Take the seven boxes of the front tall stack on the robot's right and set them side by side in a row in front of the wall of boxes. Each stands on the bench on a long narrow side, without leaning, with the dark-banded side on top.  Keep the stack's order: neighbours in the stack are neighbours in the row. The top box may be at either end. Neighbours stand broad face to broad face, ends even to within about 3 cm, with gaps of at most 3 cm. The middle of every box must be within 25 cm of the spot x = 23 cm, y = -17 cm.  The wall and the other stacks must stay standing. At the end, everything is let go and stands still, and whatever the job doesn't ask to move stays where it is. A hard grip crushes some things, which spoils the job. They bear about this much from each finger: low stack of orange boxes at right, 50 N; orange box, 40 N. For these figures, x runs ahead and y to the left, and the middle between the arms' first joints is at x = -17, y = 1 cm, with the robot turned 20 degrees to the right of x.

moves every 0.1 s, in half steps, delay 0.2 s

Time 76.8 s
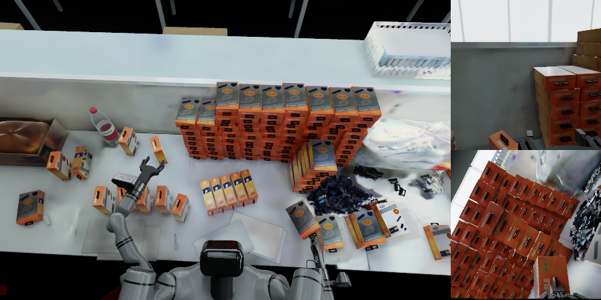C560 R597805314497511599551586492001e581747224 L420766389527526593596500472066e424757268

R403502598513486447500e454534540
R404500602511488447500
R411492607509488446500
R418488610507488446500
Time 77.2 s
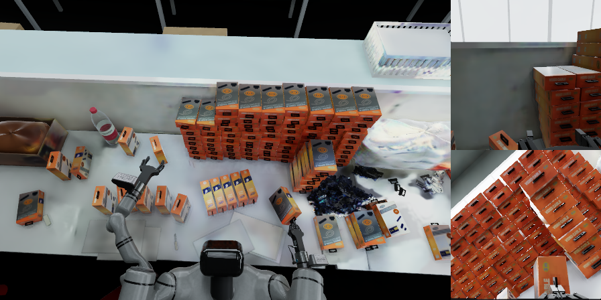C560 R578805332489504599581558506001e573754232 L420766389527526593596500472066e424757268

R422482611503484447500
R424480611501482447500
R428486602498482456500
R431496595496482464500
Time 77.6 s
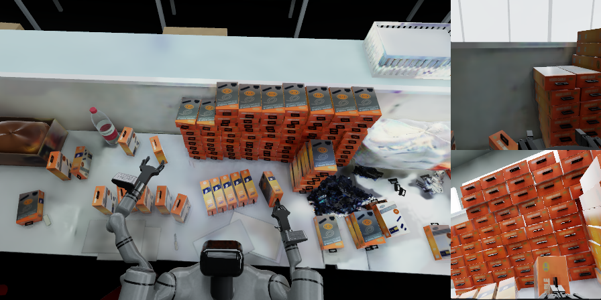C560 R562803354482506598596522517001e569757239 L420766389527526593596500472066e424757268

R445516570498486476500
R456532548500492488500
R477550510493498495500
R485544486491498497499
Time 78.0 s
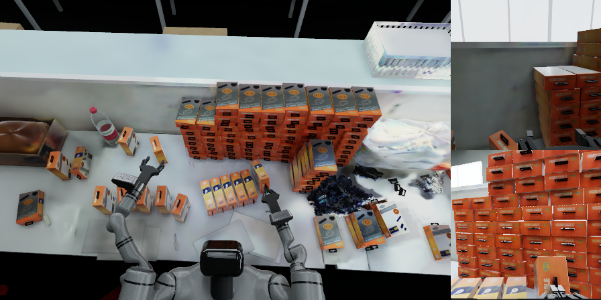C560 R551804370474513596597500526001e569759249 L420766389527526593596500472066e424757268

R503550469483498495499
R508564462474500492499
R514574461470500489499
R512574465470500489499e530492487
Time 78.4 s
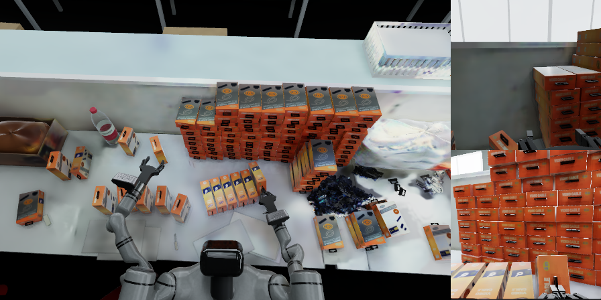C560 R549812369474520594596501527002e569759251 L420766389527526593596500472066e424757268

R512558476478498490499
R511546484483500493499
R507528491491500495499
R505514495
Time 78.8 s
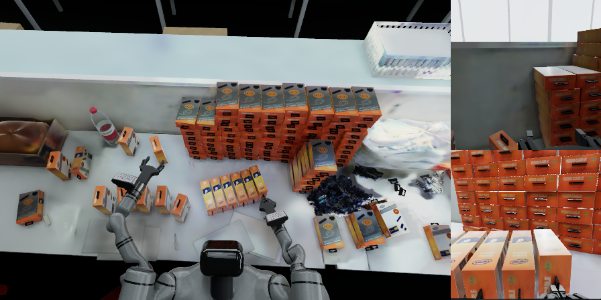C560 R550823363475537589596500527002e573758248 L420766389527526593596500472066e424757268

R504508497
R504506497
R504506497
R504506497
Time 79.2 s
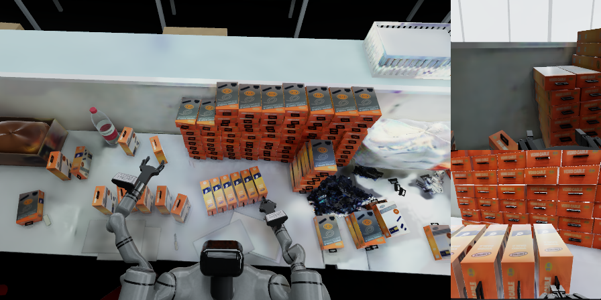C560 R550825363475539589596500527002e573758249 L420766389527526593596500472066e424757268

R504506497
R504506497
R502504498
hold
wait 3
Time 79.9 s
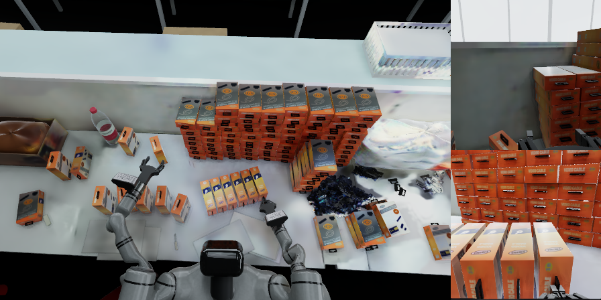C560 R550826363475540588596500527001e573758249 L420766389527526593596500472066e424757268

R500500500500500500515
R500500500500500500515
R502486489494500499512
R503472481489500498500
R542468452498512513500
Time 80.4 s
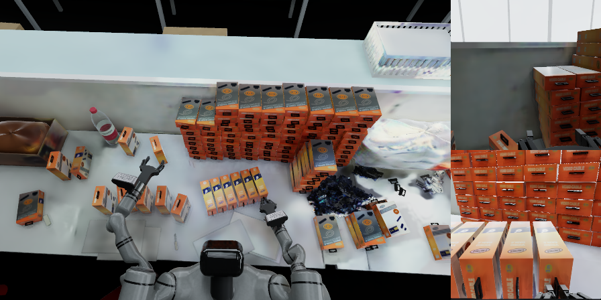C560 R551826362476541588596500527014e574757247 L420766389527526593596500472066e424757268

R576476426505524530500
R597490406506536544500
R599490406509538551500
R603494403508540556500
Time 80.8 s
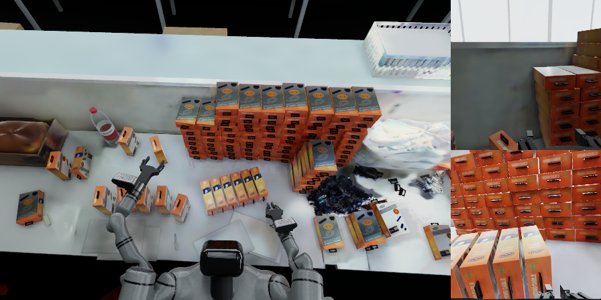C560 R560820351479538590598513517015e577754236 L420766389527526593596500472066e424757268

R599490406506540556500
R601486405503540554500
R601484403501540553500
R599486402501540553500e494474456
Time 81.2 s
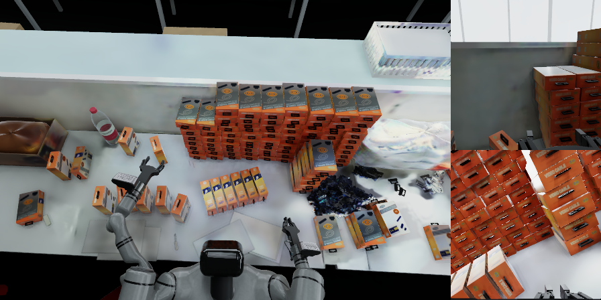C560 R580819332493529596586551491015e576750226 L420766389527526593596500472066e424757268

R596488400499538553500e492474457
R595490402499540551500
R593490405498540549500
R594500409500542549500
